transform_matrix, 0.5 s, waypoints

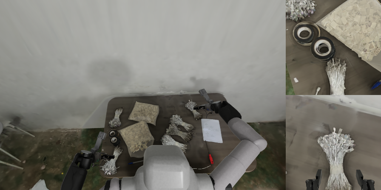R 619 -386 118, 55 16 -82, 28 -96 0, 65. L 252 343 110, 34 -25 -90, -34 -93 13, 70. Camera -91 80 1185, 63 0 -78, -3 -100 -3
right matrix: 0.783 0.280 0.555 0.619 0.231 -0.960 0.160 -0.386 0.577 0.003 -0.817 0.118; gripper: 0.065
left matrix: 0.874 -0.342 0.344 0.252 -0.264 -0.930 -0.254 0.343 0.407 0.131 -0.904 0.110; gripper: 0.070

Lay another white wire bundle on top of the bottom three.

right matrix: 0.784 0.280 0.554 0.618 0.231 -0.960 0.160 -0.387 0.577 0.003 -0.817 0.118
left matrix: 0.889 -0.369 0.271 0.237 -0.305 -0.919 -0.250 0.331 0.341 0.140 -0.930 0.101
